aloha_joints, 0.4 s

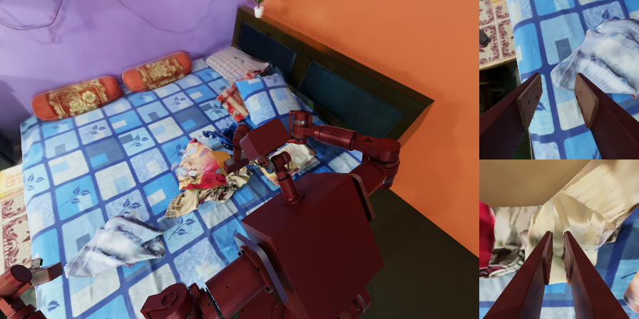R joints 25 97 12 -31 65 76 42, 526 -133 60, 6 0 -100, -6 -100 0, 10. L joints -6 38 -75 -66 -59 83 28, 485 742 219, 51 -8 -86, -29 -95 -8, 34. Camera -87 306 1127, 50 -38 -78, -59 -81 1
[-0.096, 0.664, -1.305, -1.147, -1.027, 1.453, 0.483, 0.45, 0.430, 1.688, 0.207, -0.546, 1.130, 1.334, 0.738, 0.13]

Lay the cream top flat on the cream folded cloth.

[-0.096, 0.664, -1.305, -1.147, -1.027, 1.453, 0.483, 0.46, 0.436, 1.680, 0.207, -0.566, 1.132, 1.347, 0.748, 0.00]
